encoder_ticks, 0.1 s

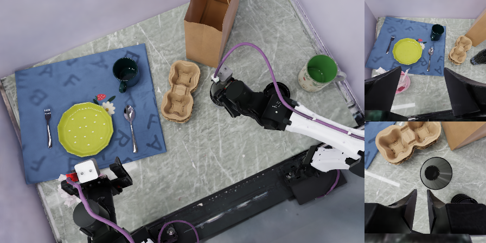R joints 38 80 70 -39 12 11, 296 -106 202, 64 23 -74, 37 -93 3, 22. L joints 9 48 76 -51 16 0, 238 295 369, 92 -14 -37, -11 -99 11, 87. Camera 66 139 1309, 20 -8 -98, -42 -91 -1
2481,2963,2846,1600,2184,2178,22,2151,2595,2911,1466,2230,2051,87

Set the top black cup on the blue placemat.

2490,2983,2836,1654,2203,2130,22,2213,2593,2905,1485,2302,2116,87
